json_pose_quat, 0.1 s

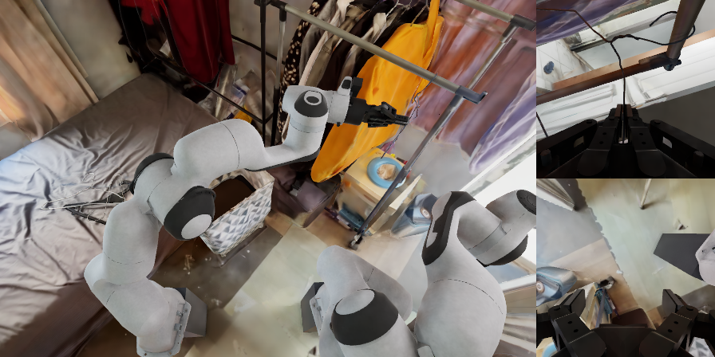R 104 -603 406, -1 5 -100, -40 92 5, 85. L 399 -442 665, -25 -97 -3, -32 6 95, 4. Camera -148 -43 1296, 50 -3 -86, -4 -100 1
{"right": {"position": [0.104, -0.603, 0.406], "rotation": [0.002, -0.202, 0.979, 0.026], "gripper": 0.085}, "left": {"position": [0.399, -0.442, 0.665], "rotation": [0.697, 0.687, -0.206, 0.024], "gripper": 0.004}}

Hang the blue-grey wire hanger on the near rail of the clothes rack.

{"right": {"rotation": [0.003, -0.203, 0.979, 0.026]}, "left": {"position": [0.396, -0.442, 0.667], "rotation": [0.701, 0.681, -0.211, 0.013], "gripper": 0.000}}
